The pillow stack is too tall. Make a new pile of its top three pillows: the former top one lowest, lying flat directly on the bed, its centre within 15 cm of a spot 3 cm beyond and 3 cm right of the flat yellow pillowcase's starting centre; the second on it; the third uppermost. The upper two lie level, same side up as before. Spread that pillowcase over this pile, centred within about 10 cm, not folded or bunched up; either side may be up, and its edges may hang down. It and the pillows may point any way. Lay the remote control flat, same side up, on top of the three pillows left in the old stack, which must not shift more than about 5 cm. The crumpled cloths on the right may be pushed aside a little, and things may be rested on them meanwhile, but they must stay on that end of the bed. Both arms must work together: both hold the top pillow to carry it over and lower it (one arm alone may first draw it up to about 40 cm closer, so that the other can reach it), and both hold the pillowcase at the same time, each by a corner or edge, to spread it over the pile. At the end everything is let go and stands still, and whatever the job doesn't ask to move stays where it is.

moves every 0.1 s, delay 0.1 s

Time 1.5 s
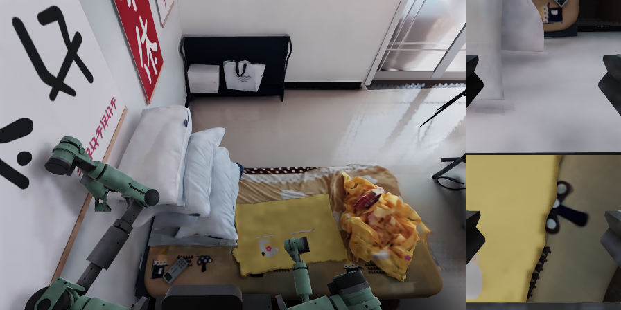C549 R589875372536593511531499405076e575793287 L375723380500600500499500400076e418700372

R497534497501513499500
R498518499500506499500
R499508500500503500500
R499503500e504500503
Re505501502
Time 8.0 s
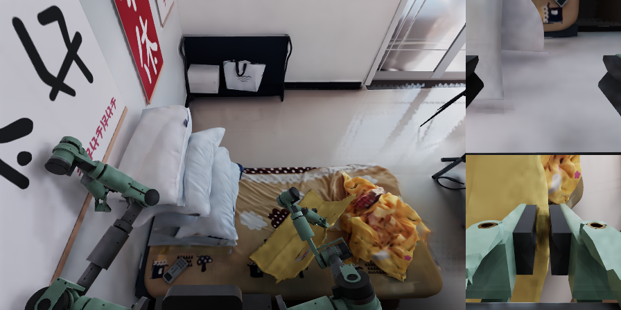C549 R629821400579561496556425465008e600776337 L375723380500600500499500400076e418700372

R557498497499484497492
R556494497499484497492
R553490498499485497492
R554487498499485497492
R554485499500485497492
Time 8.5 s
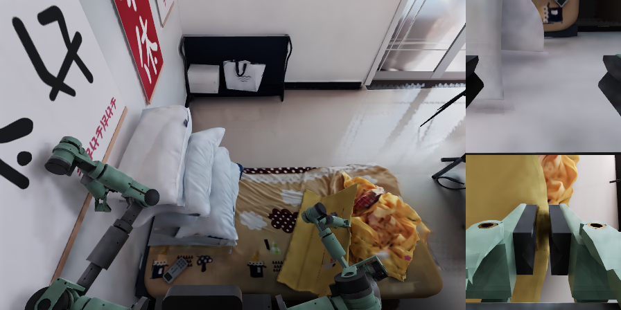C549 R657817400580557519560422484008e629774318 L375723380500600500499500400076e418700372

R555484498500485496492
R555486498499489496492
R555488497499492496492
R554490498499496496492
R555493497499499495492
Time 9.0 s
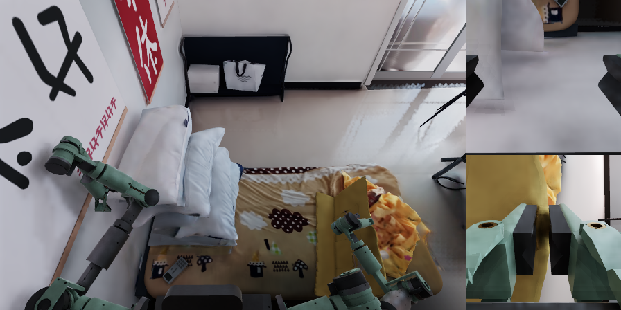C549 R686811399578552533557418496008e652762303 L375723380500600500499500400076e418700372

R551498498
R549502498500501500492
R543510499500501503492
R538516499501502505492
R535519499501502507492
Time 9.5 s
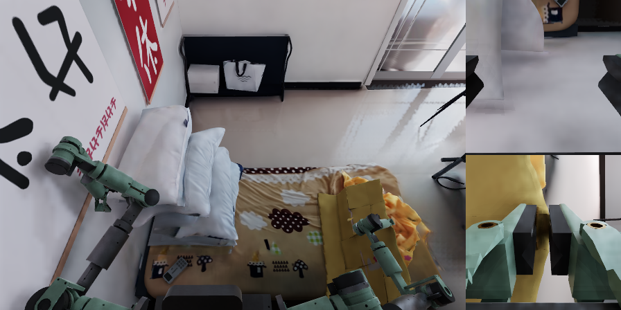C549 R709815399578554533558419495008e661754298 L375723380500600500499500400076e418700372

R535519499500501507492
R534520499500501507492
R532523499501502507492
R528527499501502506492
R524530499501501506492
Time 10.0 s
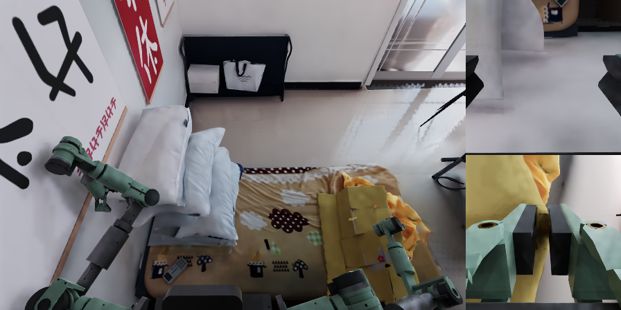C549 R727827398571563531568427494008e662751298 L375723380500600500499500400076e418700372

R521532499501501506492
R522534499501501506492
R519531500501501506492
R516528500501501505492
R512519500501501503492
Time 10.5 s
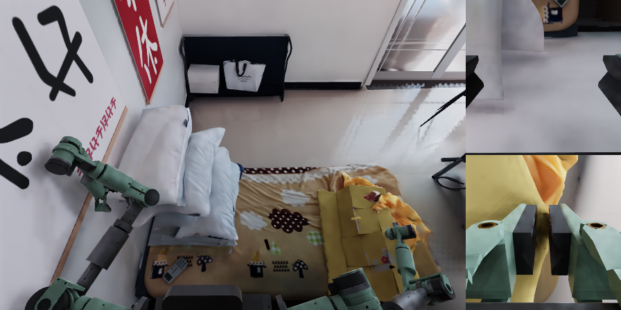C549 R739842398565569531575434492008e660753303 L375723380500600500499500400076e418700372

R506511501
R502505501
hold
hold
hold
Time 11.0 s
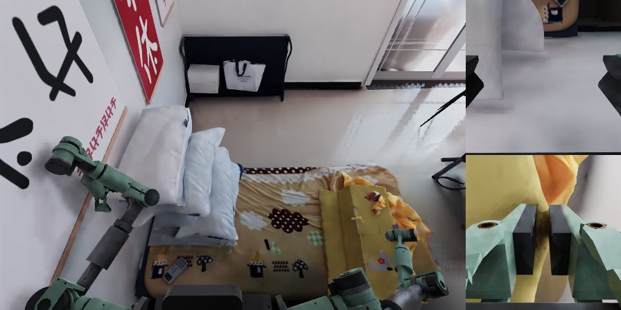C549 R739847398564570531576435491008e658755306 L375723380500600500499500400076e418700372

hold
hold
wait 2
R500500499500500501504
hold
hold
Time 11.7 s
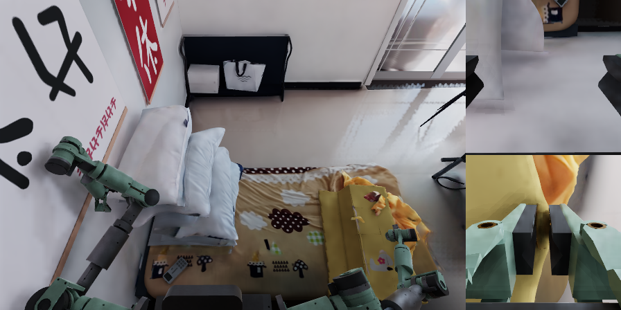C549 R739847398564571531576435491008e658755306 L375723380500600500499500400076e418700372

hold
hold
R500500500500500500514
R500500500500500500511
R500500500500500500508
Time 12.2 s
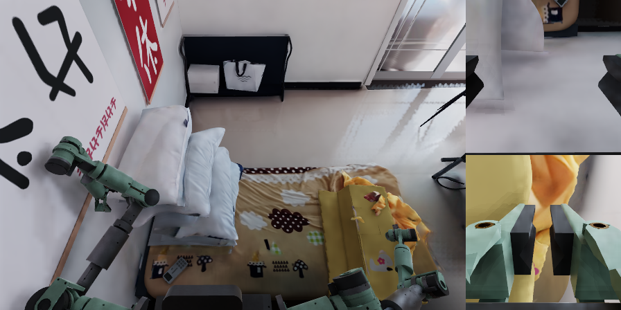C549 R739847398563571531576436491018e658755306 L375723380500600500499500400076e418700372

hold
hold
hold
R499495500500500500516
R498491499500500500516
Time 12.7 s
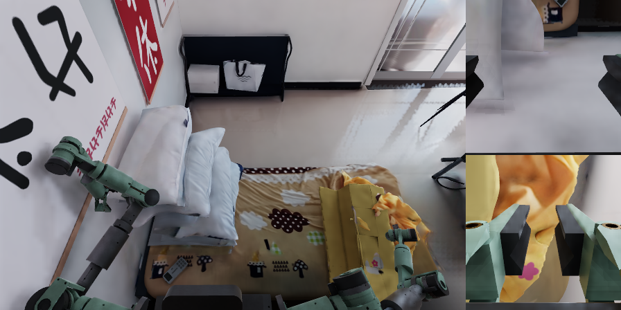C549 R739846398564571531576436491022e659754304 L375723380500600500499500400076e418700372

R493477497500500500519
R489465494500500500510
R480465497502500502510
R469471500503500505506
R452481508505500508506
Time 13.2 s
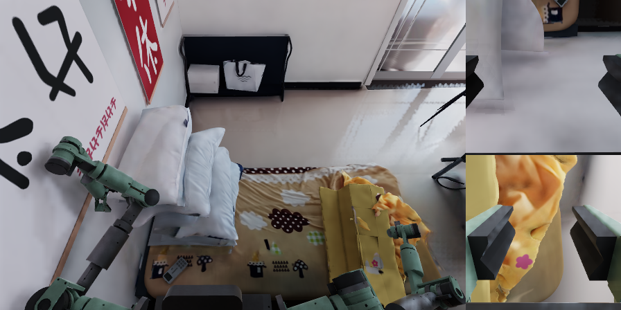C549 R731832397562571533578438489042e664749297 L375723380500600500499500400076e418700372

R439490513507501511500
R432492516508501513500
R431493516508501513500
R431492516508501512505
R433491515508501512505
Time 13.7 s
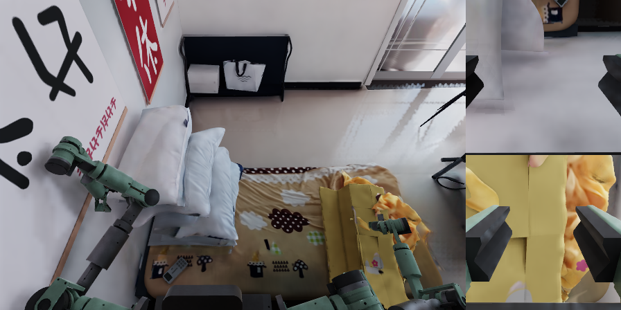C549 R695825406546578543589459479046e663750293 L375723380500600500499500400076e418700372

R431489515508500513505
R431489515508500513500
R433488515508501513500e481523502
R431486515508501513500e478526504
R430485514508501514505
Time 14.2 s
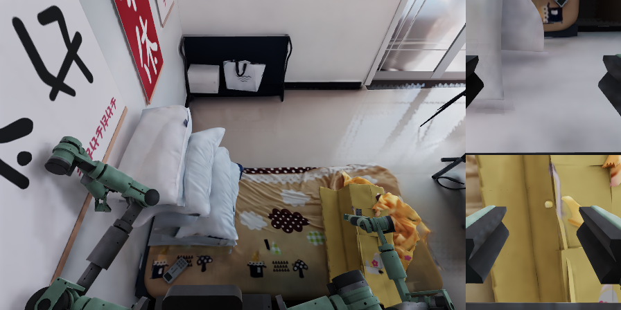C549 R662819413529579554595483474049e657759293 L375723380500600500499500400076e418700372

R430485513508500514505
R431483513507500513505
R431483513507500513500
R431481512507500514500
R431480510507500515500
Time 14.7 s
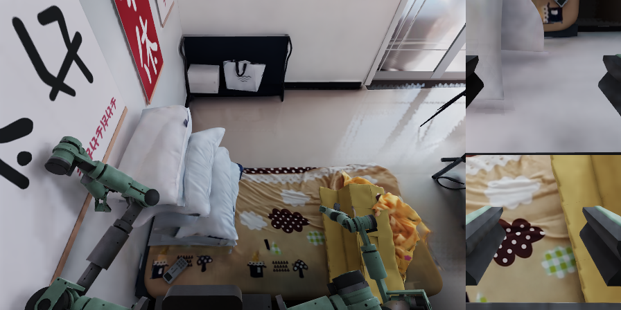C549 R622810420508576565595514473054e643771298 L375723380500600500499500400076e418700372

R431479510507499515506e463524509
R431479509506499515506e460524509
R430477507506499515506
R431476506506499515500
R432475505505499516505
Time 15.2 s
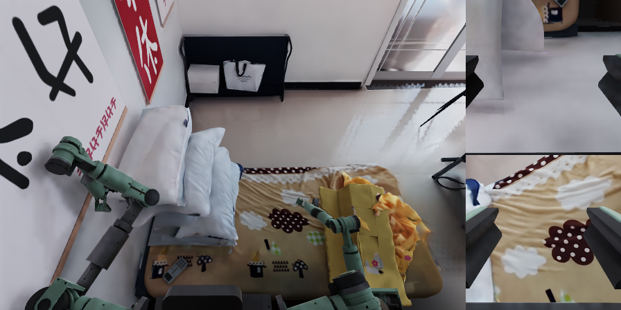C549 R586798425487567574587543477059e625781302 L375723380500600500499500400076e418700372

R431474504505498516500
R432473502505498515506
R432472501504498515500
R432471500504498516505
R433471499504498516500e450510503
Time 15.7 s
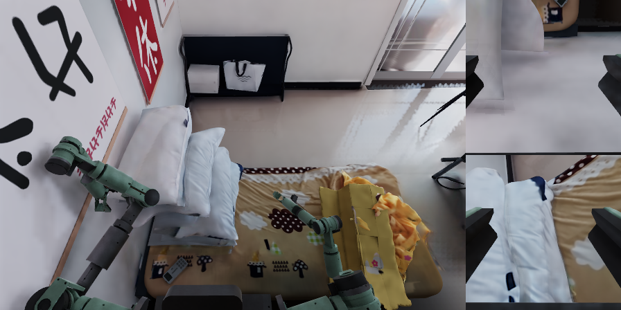C549 R551784426467554578572568483064e604788306 L375723380500600500499500400076e418700372

R433471498503497515506e448507503
R433470498502498515505
R434469498502498515506
R434469497502498514500
R434469497502498514506
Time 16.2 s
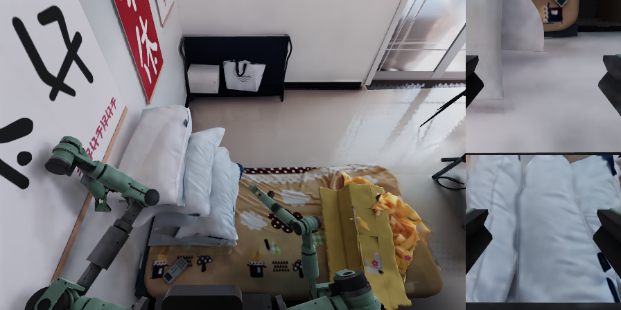C549 R516768425452539578551585489070e579790308 L375723380500600500499500400076e418700372

R433469497502498514500
R433469496501498513500
R434468496501498512500e469492509
R435467496501498512500e475491511
R436467496502498511500
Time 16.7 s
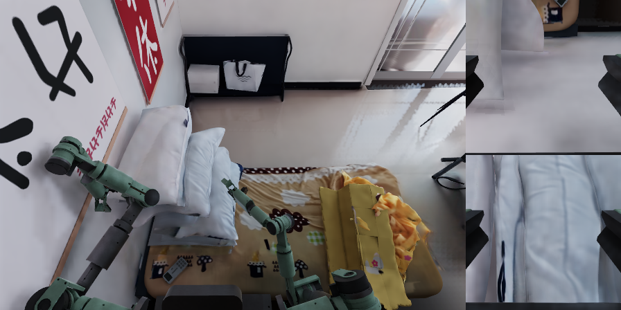C549 R481752423441524577530595492073e557786309 L375723380500600500499500400076e418700372

R436468494502498512500
R435465492502498512500e470487505
R441467491501498511500e477487510
R445467491502498510500
R463478493501499507500
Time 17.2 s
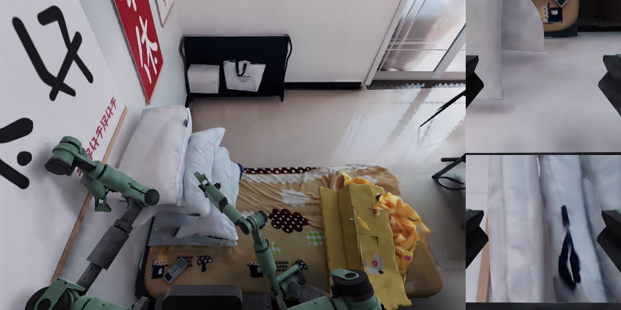C549 R450736420436509576509600495073e544781312 L375723380500600500499500400076e418700372

R479486495500499504500e499496513
R491494498e505499512
R499498500
hold
hold
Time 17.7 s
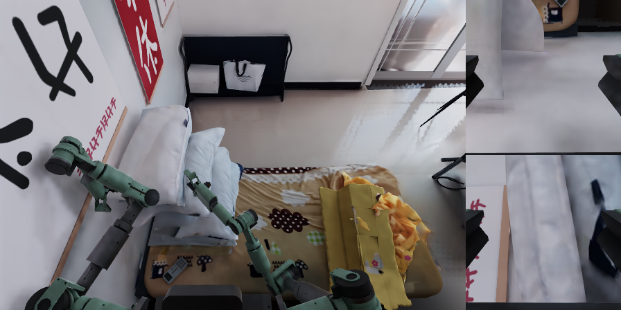C549 R443731418434506575504600495073e541778316 L375723380500600500499500400076e418700372

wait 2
R498501503
R495501505
R488501513e507494524
R482501521e507490534
R480500526
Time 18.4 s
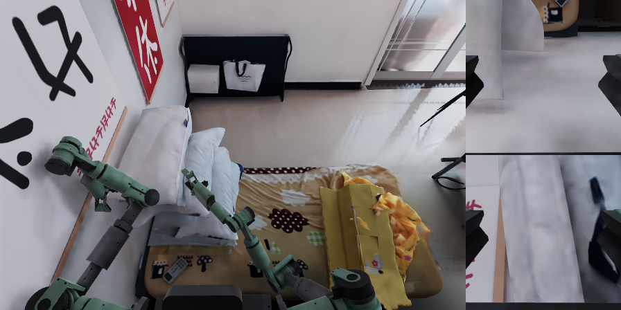C549 R439733423434507575505600495073e541776322 L375723380500600500499500400076e418700372

R478500526
R478500524e498483529
R479500523e501482531
R487499517
R493499508
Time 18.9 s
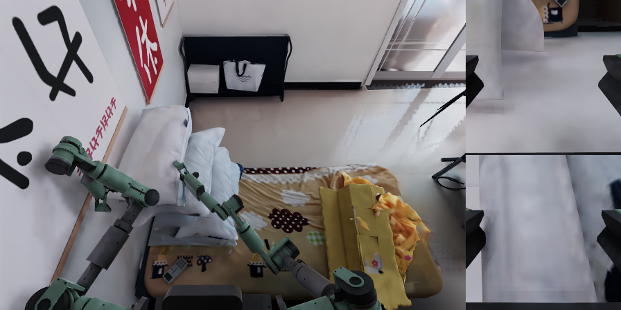C549 R428733435434507575505600495073e540768334 L375723380500600500499500400076e418700372

R497500503501500500460
R499500501500500500460e505498507
R500500500500500500460e505498507
R501499501501500500460
R500499501500500500474
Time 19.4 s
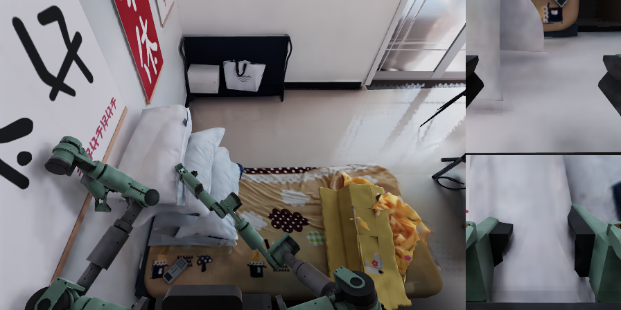C549 R427733436434505575505600497018e541767337 L375723380500600500499500400076e418700372

R500500500499500500482
R500501500499500500483
R500501500500500501483
R500500500500500501483
hold
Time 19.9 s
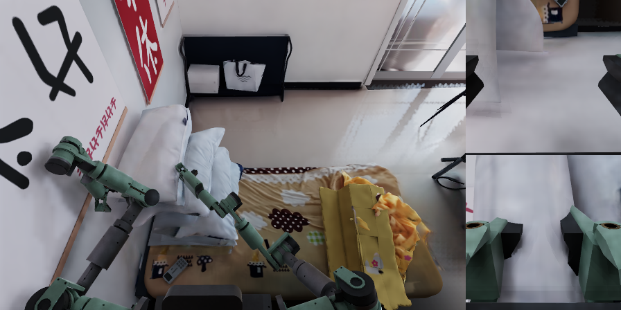C549 R427732436434505575505600497017e541767337 L375723380500600500499500400076e419700372

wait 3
R502498500
R505496500501500501490
R516493501503500504490 Le515488493
R525490502505500505490e529510507 Le519484491
R539493505504500503490e543511513 L500500501501501503500
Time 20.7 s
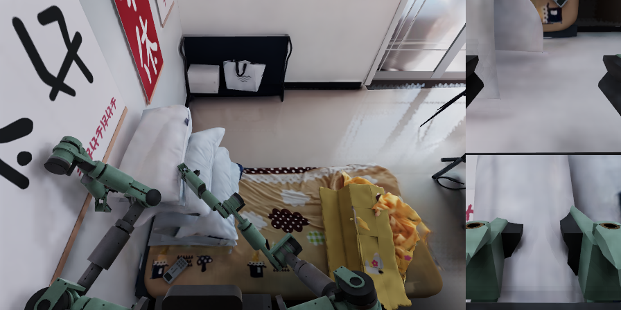C549 R433731436434501575500600499016e548769338 L376723381500600500498500400076e422700370

R550496507503500501490 L497501501502500506500
R555498507 L492502503506500516500
R557499508 L488502505509500524500e531533479
R558499508501499500490 L489501506509501529500
R558500508 L489499505508502532500
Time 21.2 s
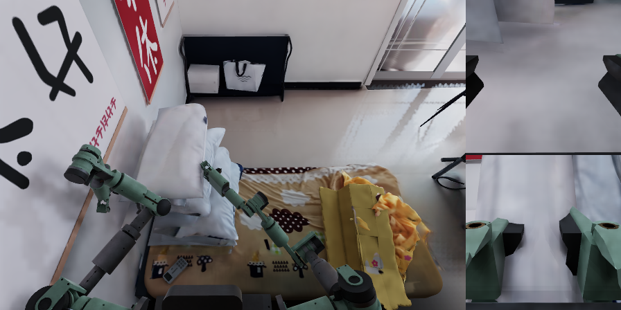C549 R461731439433499574498600501016e574773343 L371724382468594511496510401076e430713363

R558501508e555501500 L492497503506503533500e509566474
R556502508e553499497 L495496502505503532500e495569476
R552508512 L498496501503504532500
R548514514501499500490 L502495500501505533500
R546516515 L508495497500506533500e481562466
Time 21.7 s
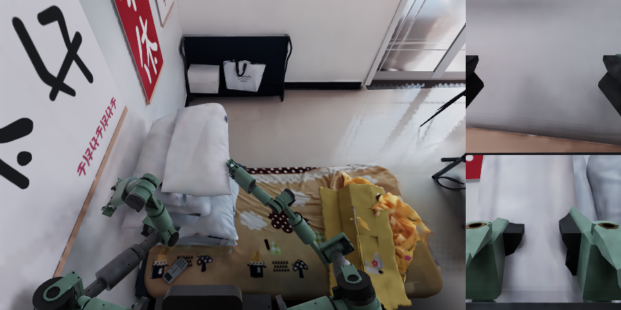C549 R488734444432498573498600501016e603771344 L370722383421558521481510402076e430746348

R546517516 L513496496499508533500e468559471
R546519517501499499490 L517497495497509533495
R545518516 L522498494496509532495
R543516517e548465504 L529500494496511532495e463540469
R539515515501499500490 L534501495494512532500e457534476
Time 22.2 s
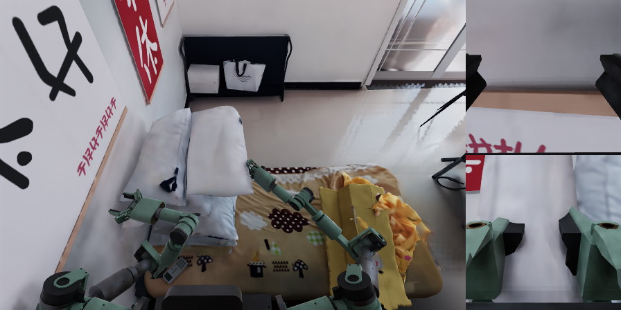C549 R512746453431499573498600500016e629759344 L381722379406503535465485408071e415775328

R527506510 L537503497494513531500
R517500507 L542505497493514530500
R506499502 L548506499492515530500e469518475
R501497500 L552507502491516530500e469513482
R500497500 L556509507490517528500
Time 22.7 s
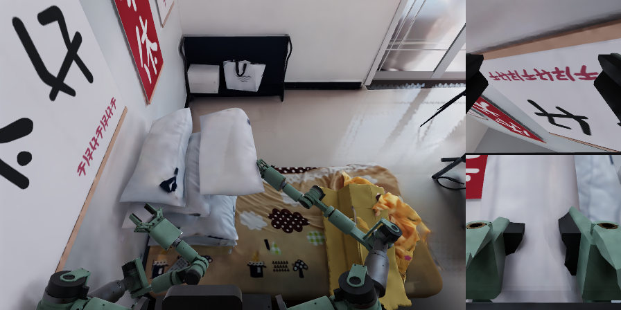C549 R520749456431499572499600500016e640748346 L401729377426465557463450422071e395788315

R499497500 L559511509489518527500
R499497500 L561511513488518525500
R500497500 L562511517487518523500
R500498500 L562510521485519521500e490504481
L562510523483520518500e494504482
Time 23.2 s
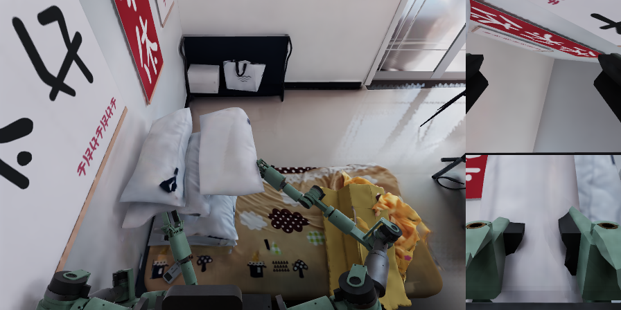C549 R520748456431498572498600501016e640748346 L435741383475459588482413454071e382792306

L556509523482520513500
L552505523482519510500
L544500519483518505500
L537496515485517501500
L528492509487515498500
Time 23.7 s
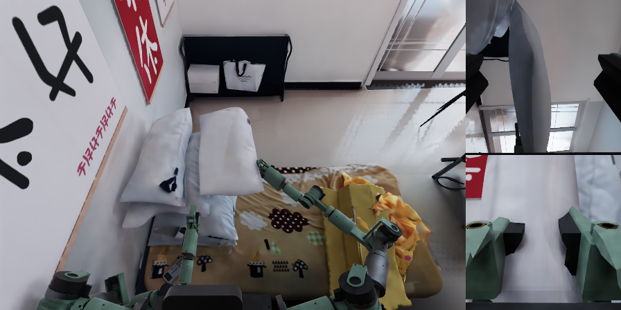C549 R520748456431498572499600501016e640748346 L458752391513493599496400494071e379793303

L523489505488513495500e509497510
L515486504493508494500e510498506
L510485504498505494500
L506482505501502495500
L504481505502500495500
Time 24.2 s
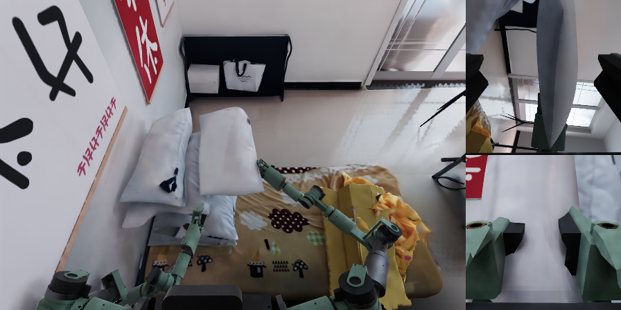C549 R520748456431498572499600501016e640748346 L464754391526508596496401509071e379792306

L503481505503500495500
L503481505503500495500
L503481505502500495500
L503481505502500495500
L502488503502500496500
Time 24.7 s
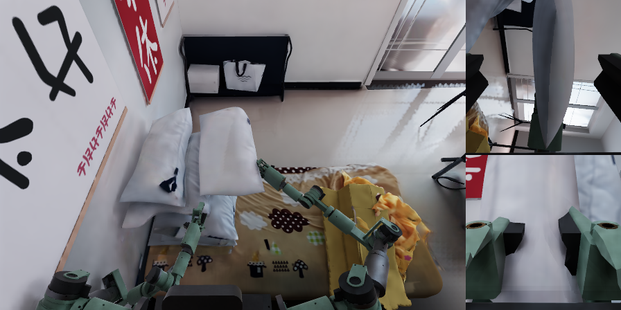C549 R520748456431498572499600501016e640748346 L464751392526507596494401509071e380792307

L501493502
L501496502
L501497501
hold
hold
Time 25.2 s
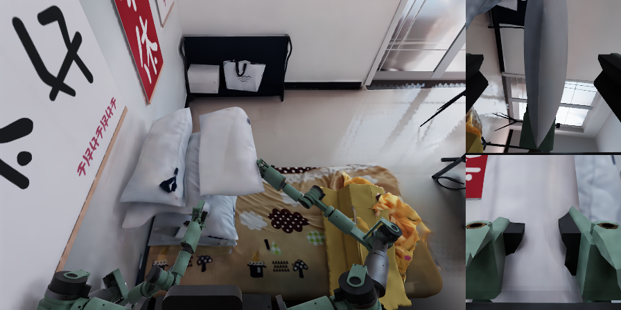C549 R520748456431498572499600501016e640748346 L464750393526505596492401507071e382792307

hold
L500500503500498500500
L501501506500497500500
L503502516500493500500
L504502524500488501500
L506502528501486501500
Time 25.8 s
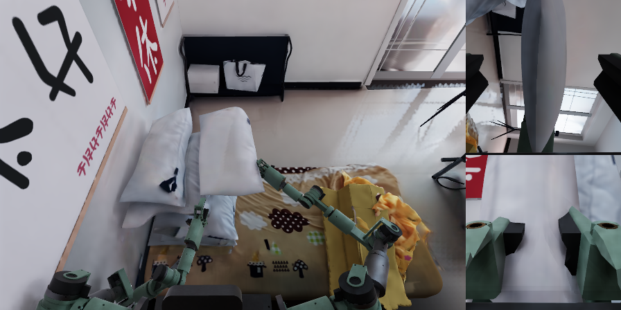C549 R520748456431498572499600501016e640748346 L466750399516505599492400506071e390790309

L506501530501485500500
L506501529500486500500e537485525
L507500526500487500500e532482532
L504499518501491501500
L503498509501496501500
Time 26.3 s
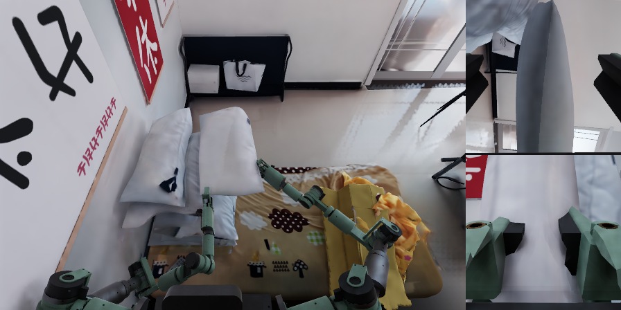C549 R520748456431498572499600501016e640748346 L468751413492504600491400503071e407785316

L501499504500498500460e502495512
L500499502500499500460e499496510
L500499501501500500460
L500500500500500500460
L500500500500500500475
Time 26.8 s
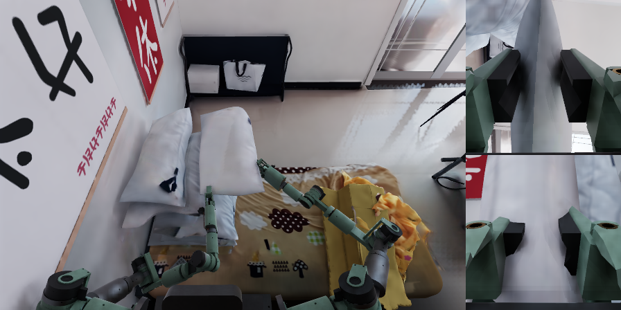C549 R520748456431498572499600501016e640748346 L469751413491503600492400503022e409783320

L500500500500500500481
L500500500500500500485
L500500500500500500485
L500500500500500500486
hold
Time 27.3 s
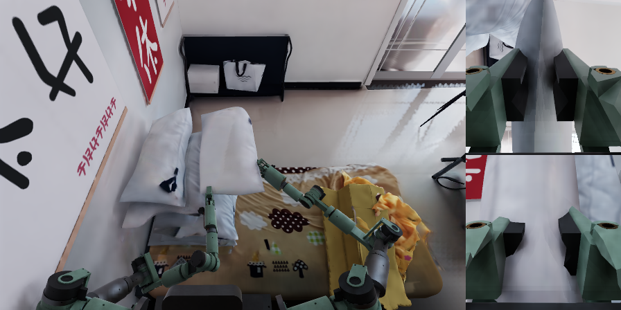C549 R520748456431498572499600501016e640749345 L469750413491503600492400502015e409783320

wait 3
R504502497 L504501498503501499490
R509504494 L508503496505501499490
R523513485498503501490 L519508490502502500490
R536519478498505502490e518521459 L529512485499504501490e509494507
R543525473497505503490 L535515482497505501490e512492509
R546526471497505503490 L537514482497505500490
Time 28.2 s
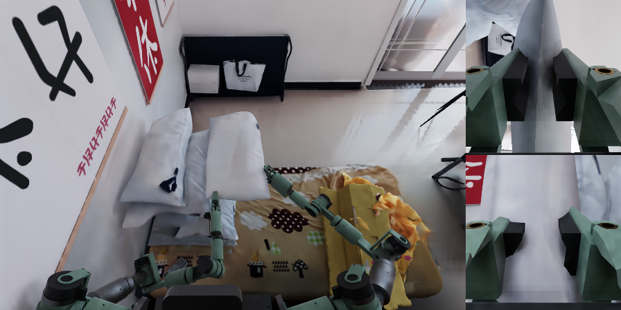C549 R534755447435498576497600500016e647753332 L479756408496502600493400502014e411782319

R546525470497505503490 L539515481497507500490
R546525471497505503490 L540516481497509500490
R546526471498505503490 L539516482497510500490e505497504
R545526471498506503490 L539517481497511499490e503497506
R538530469497505502490 L532522480497511499490
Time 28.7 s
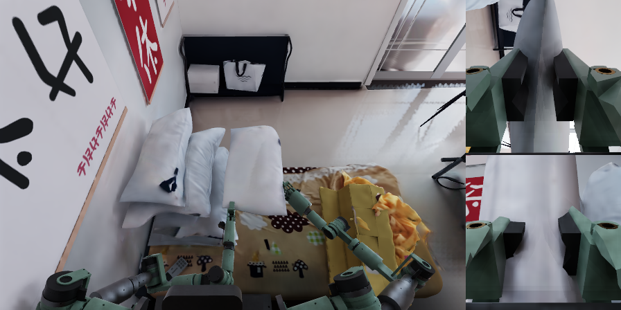C549 R558767432443498582492600497016e658755308 L499764398511507599497400507015e415781318

R532535468496505501490 L527528478497510499490
R525542466496505501490 L520535477496510499490
R520545465496505502490 L516538476496510499490
R518545465495504501490 L515540475495510499490
R519545465495504501490 L515540475495510499490e484513477
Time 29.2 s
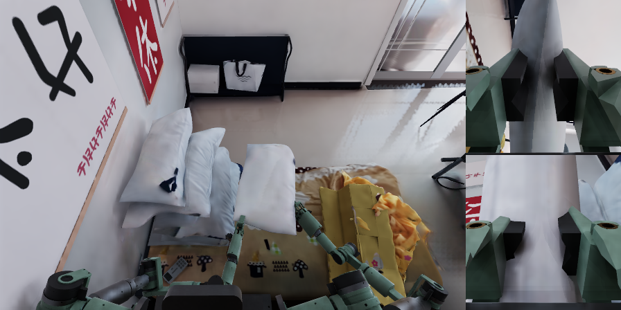C549 R571789415450503586490599491016e661756288 L510782387529513595497401514015e410784315

R519545466496504501490 L516540476495510499490e484514472
R518545465496504501490 L516541475495509498490
R518545465496505501490e492507470 L515540476495509498490
R518545466496505501490e490508471 L515540476496510499490
R516545467495504501490 L515540478496510499490e487509475
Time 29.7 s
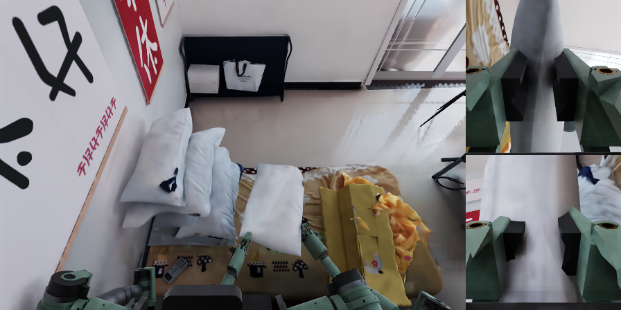C549 R581812397457508590488598485016e658759275 L518802375545519587499402522015e403789306

R516544469495504502490 L515540479496510499490e489509469
R511545476496503502490 L511543481495508500490
R506546482497502501490 L507543486496507500490
R503545488497501501490 L504542491497507500490e492503485
R501544491497500501490 L503542493497506500490e494504481
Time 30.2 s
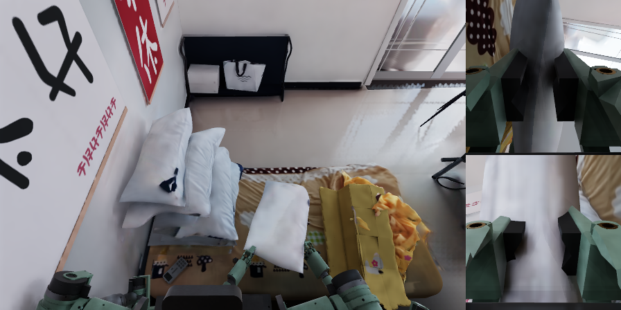C549 R587836385462514591485597479016e652765270 L523824367558525578503404528015e398791299

R500544492498500501490 L502542493497506500490
R500545492498501501490 L502541493497506500490
R499540494 L502538494498506501490e502501489
R499534495 L502536495499506501490e505500486
R498528497500500499490 L501533493500506501490
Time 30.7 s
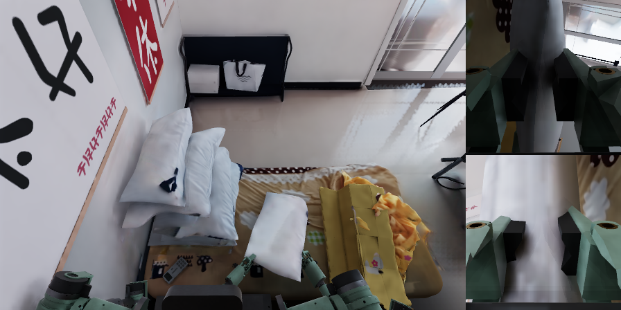C549 R588858381463517591484596476016e641775274 L524845365565528570507405532014e398792295

R498524499500500498490 L501529495502505502490
R499520500500500498490 L501526497502505503490e507499499
R499521499499500498490 L501526495501506503490e507499497
R499521499496500496490 L500527495499505505490
R498521499494500496490 L500527496498503507490
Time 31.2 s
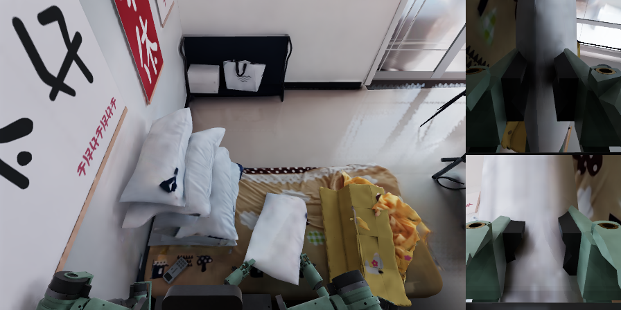C549 R588867382464519591492597477016e634780277 L524859363570531565514406530015e402791294

R499521498493499496490 L501527496497501507490e516497488
R499521498493499497490 L500527497497501507490e519496487
R500521497492500497482e501499497 L501525495497502507483
R499520497491500497480e502498496 L500524496497501508482
R499514497494500499478 L501517497498501506481
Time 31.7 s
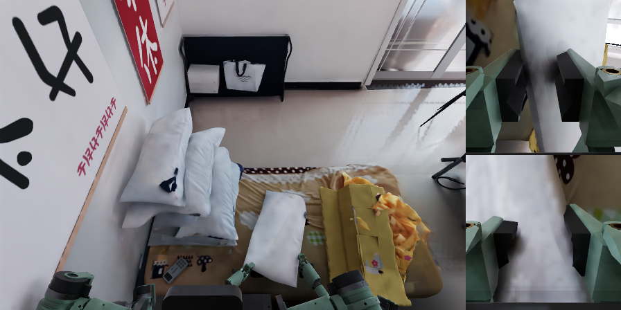C549 R588875383465530589502595469024e634780278 L523872362566542562524410535019e408790291

R500509497497501501475 L502509498498501503490
R499506498498501502475 L501503499
R499504498498501503475
R500503498498501503490
R500503498498501503490
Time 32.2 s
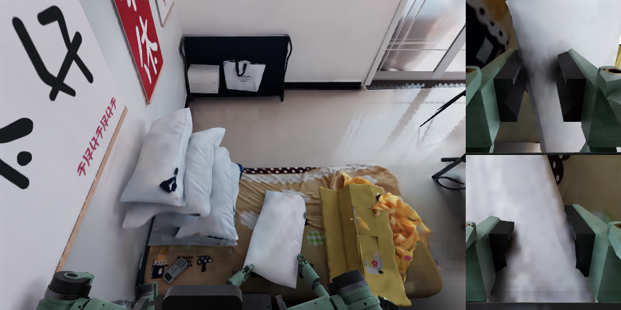C549 R588878382466532588505594468026e633780278 L523876362564546561528412538020e410789292

R499503498497501503490
R499503498497501503490
R500504497498501503490
R500503498498501503490
R499503498498501503490
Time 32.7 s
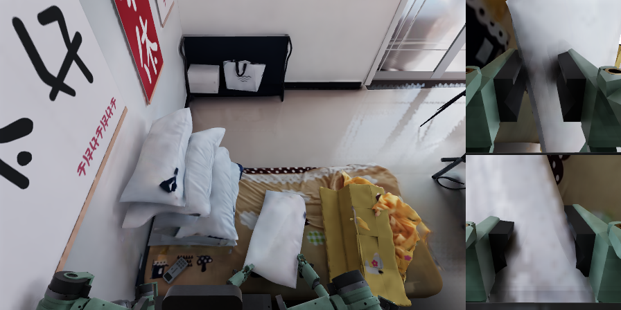C549 R588878382466532588505594467026e633780278 L523876362564546561528412538020e410789292

R499503497498501503490
R500503498498501503490
R500503498498501503490
R499503498498501503490
R499503498498501503490
R500503498498501503490
R500505498498501502504 L501500499500501501514
R499506498498501502500
